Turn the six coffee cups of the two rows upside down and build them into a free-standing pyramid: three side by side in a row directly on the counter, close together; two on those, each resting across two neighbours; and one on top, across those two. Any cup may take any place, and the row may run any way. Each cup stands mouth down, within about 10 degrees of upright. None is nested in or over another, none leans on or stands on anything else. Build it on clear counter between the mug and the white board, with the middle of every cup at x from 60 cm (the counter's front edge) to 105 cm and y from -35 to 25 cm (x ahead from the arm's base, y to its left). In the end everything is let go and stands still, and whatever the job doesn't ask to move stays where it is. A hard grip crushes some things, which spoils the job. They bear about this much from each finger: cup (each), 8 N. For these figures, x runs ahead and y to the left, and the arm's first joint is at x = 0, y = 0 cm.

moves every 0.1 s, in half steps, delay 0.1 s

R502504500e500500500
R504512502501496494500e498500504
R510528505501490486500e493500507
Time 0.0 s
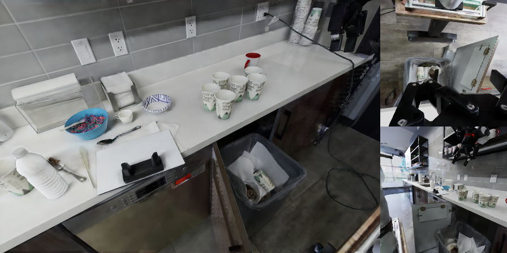C541 R601551376496592461417475451088e631487288

R517546510502484476500e489502511
R523562516505476466500e484502517
R526574525508466461500e480502520
R527580533510458455500e476504522
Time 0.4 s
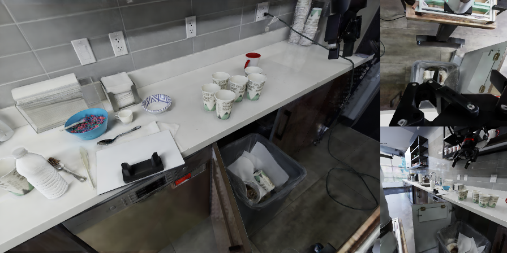C541 R603557376509592461418485445088e629487290

R526580539511450449500e472504523
R524576547513442445500e468506523
R517570556516434443500e464506523
R503564567516426441500e460508520
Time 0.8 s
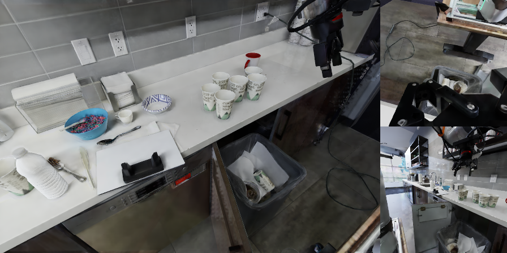C541 R607569382541587472432508427088e624488294

R489556573516420441500e458508518
R466548579516412441500e454510516
R442542581516406441500e451510511
R414538576514400443500e449512507
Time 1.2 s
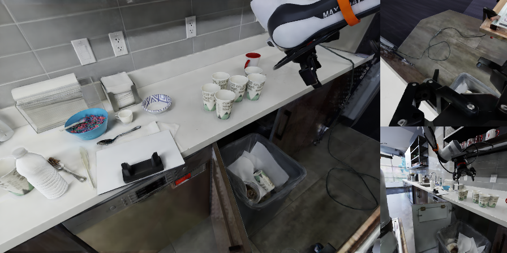C541 R604577393571570502472531409088e617489297

R387536567512396443500e446512501
R364536555509394445500e446512497
R345540539505394446500e446512493
R333546520503396450500e449514489
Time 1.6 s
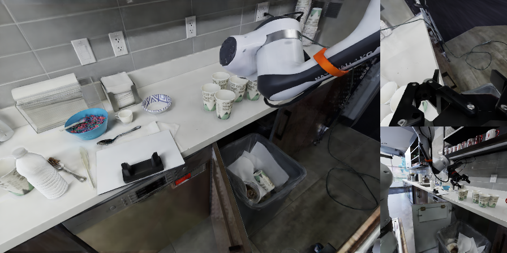C541 R586583402576546547532537413088e609491298

R327550501501400452500e453514487
R327556481501404454500e455512486
R335560464498408456500e459512484
R346562449498416460500e466510483
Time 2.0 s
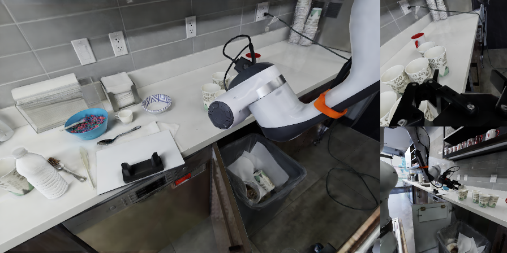C541 R559592402551529581578525443088e600494296

R363560438498424464500e470510481
R384554436497434468500e476508482
R405546440497444472500e483506484
R428536451496456478500e489502487
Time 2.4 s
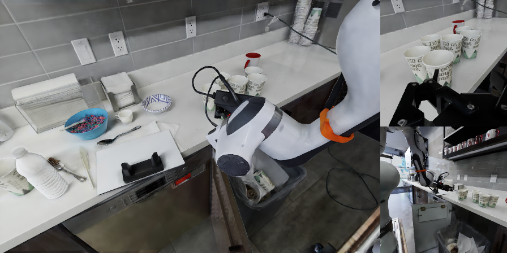C541 R538601393521523595597509477088e595496294

R453524467498470484500e495500491
R476510482499482490500e500498496
R489502493499490494500
R494500497498492496500
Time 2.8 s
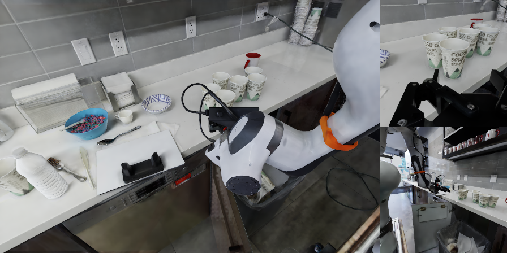C541 R531605388509522597599501490088e592497293

R494498499498494498500
R496498500
R496498500
hold
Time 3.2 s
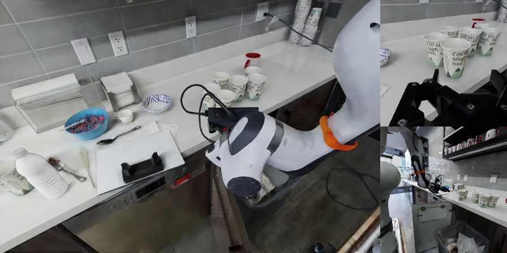C541 R531606387508522597600500492088e592497293

hold
R504496500
R504496500
R504496500
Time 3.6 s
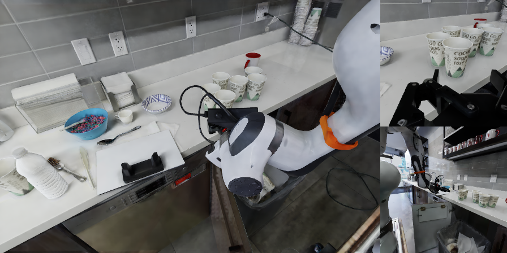C541 R530606387507522597600500493088e593497293

R504494500
R502496500
hold
hold
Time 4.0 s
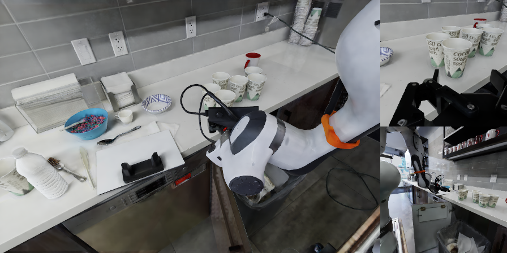C541 R531605387507523597600500493088e593496293

hold
hold
R502512524
R503522549
R505536573
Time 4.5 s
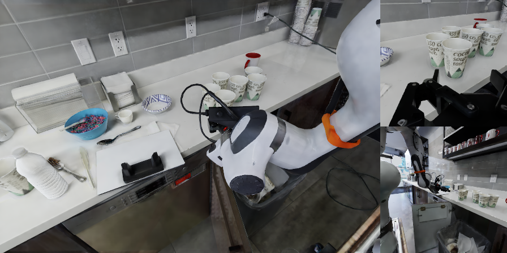C541 R531605388507523597600500493088e593496293

R503548589
R496550584
R488556585
R483560587
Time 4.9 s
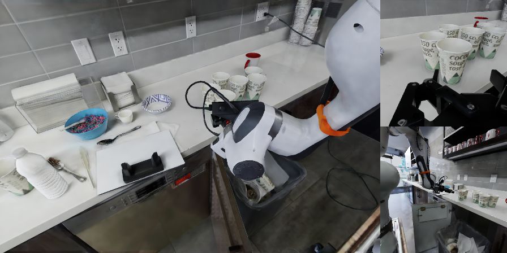C541 R535609399507524597600498494088e591498297

R481562587
R483562593504502504500
R483558595504502504500
R481546574504500504500
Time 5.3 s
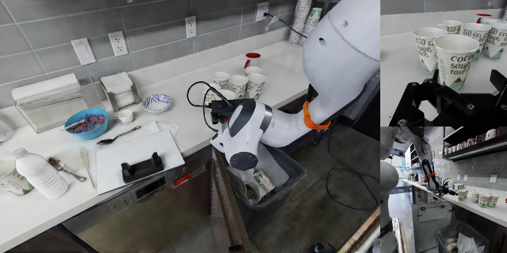C541 R536615410507524597600497493088e586503302

R479540566503500506500
R480534560503500506500
R479528546503500506500
R480526540503500506500
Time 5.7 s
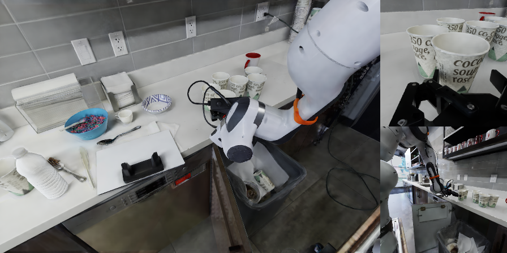C541 R536618419507524597600497493088e582508307

R481524534503500506500
R481524528501500506500
R484522525
R484520521
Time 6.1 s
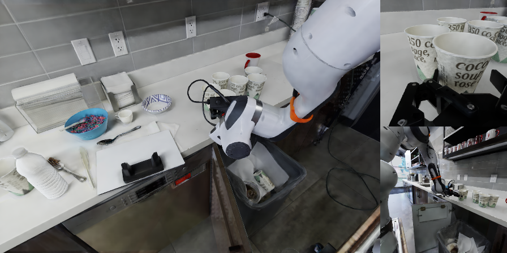C541 R536619422507524597600498493088e581509309

R484518517
R483518514
R483518512
R483518512504500504487
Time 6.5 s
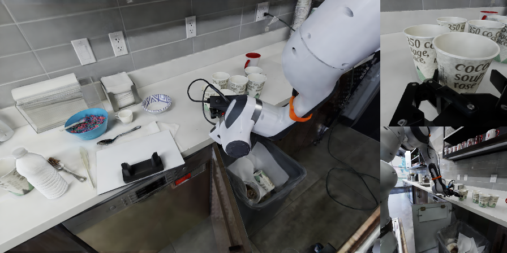C541 R535620423507524597600498493088e581510309

R487518511504500504487
R489514507502500502489
R494506503
hold
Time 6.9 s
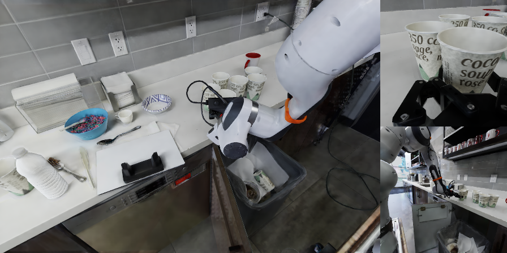C541 R534622424507524597600500493075e579512310

R500494498
R502494498
R504494496
R504496496
R504496496
R504496496
R504474496
R504452496
R504454496
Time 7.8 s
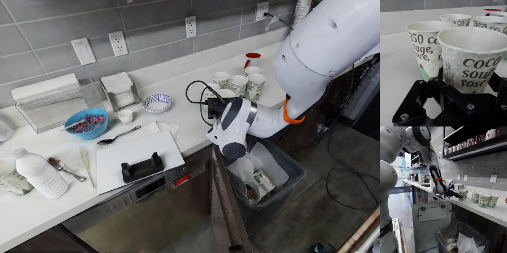C541 R533622425506523597600500493075e579513310

R505464492
R507482489
R509494487
R509498487
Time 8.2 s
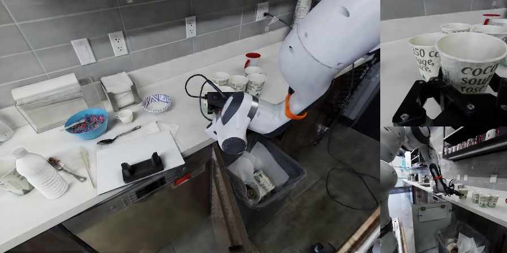C541 R532617426506522597600502493075e581510309

R509498487
R507498489
R505498490
R501498494
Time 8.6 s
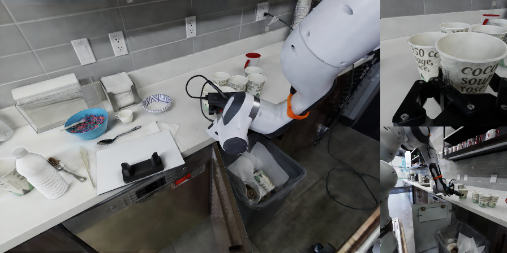C541 R534617425506523597600500493075e581510309

hold
hold
hold
hold
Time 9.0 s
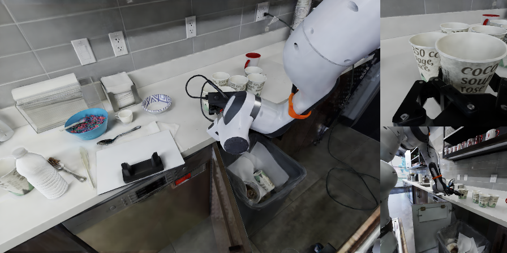C541 R533616424506523597600499494075e582509309

hold
hold
hold
R523484510502500498500
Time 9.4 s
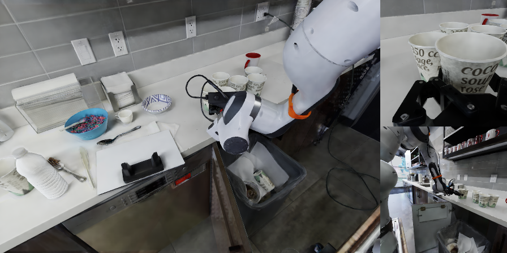C541 R534616424507523597600500493075e582509309

R546466519503500494500
R570458519506498484500
R585454514509494475500
R590456509511490471500
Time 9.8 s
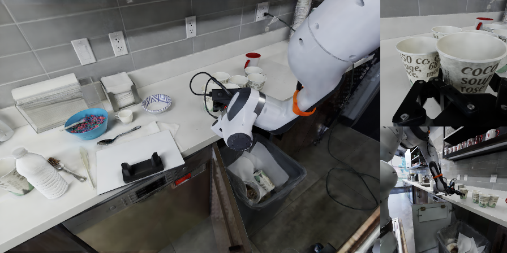C541 R540613427510522597600495491075e584507309

R592460505513488467500
R594462505515490467500
R592464507515490467500
R568468505515492473500
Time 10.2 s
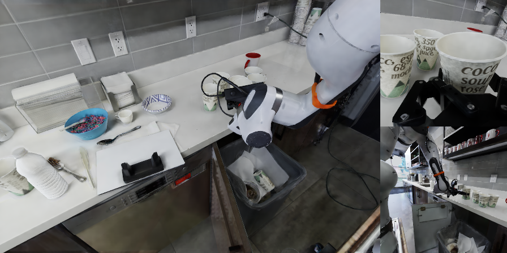C541 R555610429510517598598480494075e589504308

R565468508515492473500
R569468513515492471500
R578468520515490469500
R563472516512492475500
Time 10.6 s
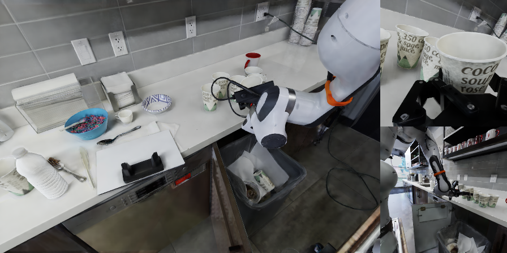C541 R567608431511511599594466494075e591502308

R564474520512492475500
R566472525515492473500
R575472530515492469500
R562478526512494475500
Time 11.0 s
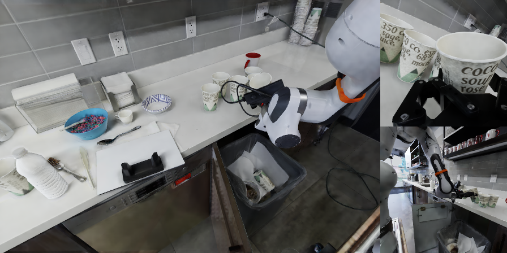C541 R579606433511505599589454493075e593502309

R561482530513494473500
R561484536515494471500
R568488543515494467500
R552492539513492473500
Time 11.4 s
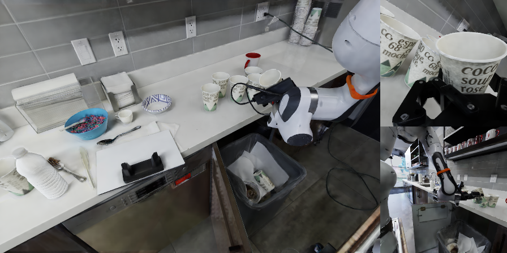C541 R591604437512500599582443490075e594502311

R552496543513492471500
R553498549513494469500
R561498556515494465500
R545500553513494473500
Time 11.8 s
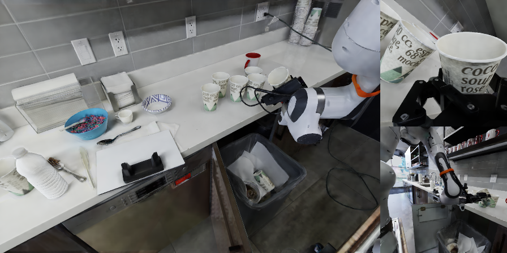C541 R602603441513494599573433487075e593504315

R544502561513494469500
R544502567516494463500
R540504564516494463500e449574549
R538508566516496457500e441588550
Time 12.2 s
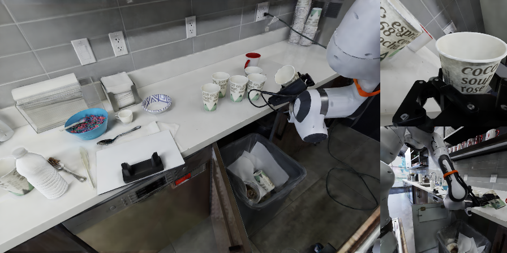C541 R613603446514488598562424482075e590510320

R530510565517496451500
R509510553508504416500
R494510540499512385500
R481508528493520363500
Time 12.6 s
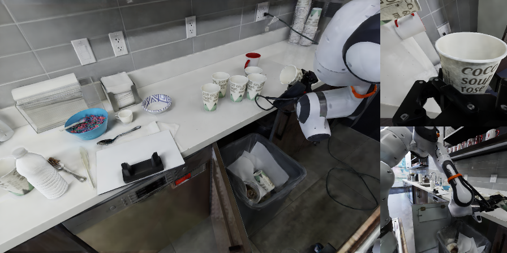C541 R621603452513480597536410477075e583518324

R474506522490524352500
R472508519487526348500
R474508518487528346500e409600467
R476508518487528346500e411608465
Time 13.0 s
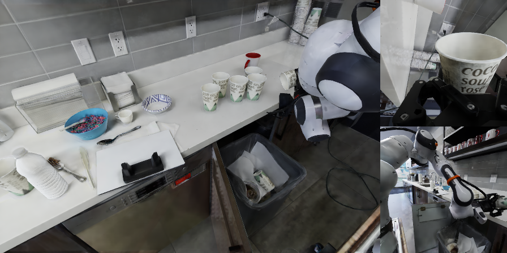C541 R621603453513478597463408484075e574527322

R476508518485528344500
R476510520485528342500
R476510520485528342500
R482524544491518387500
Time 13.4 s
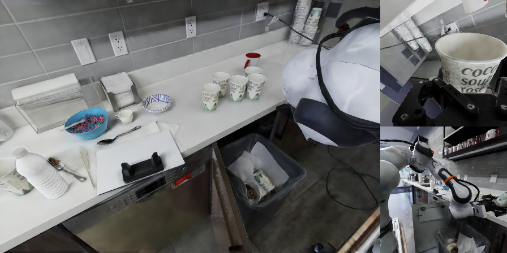C541 R621602453513478597408460503075e564538316

R483538567495506431500
R487540567497500466500
R496550566498498482500
R498556558499498490500
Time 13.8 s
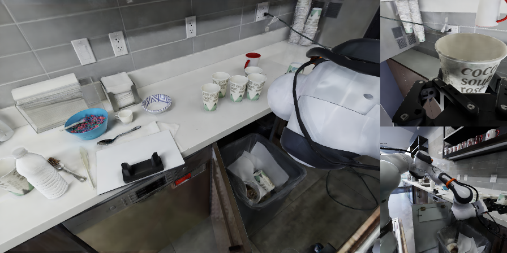C541 R620604457511476597401495510075e560548316

R497560552499498492500
R495560546499498494500
R494558538498496496500
R493554531
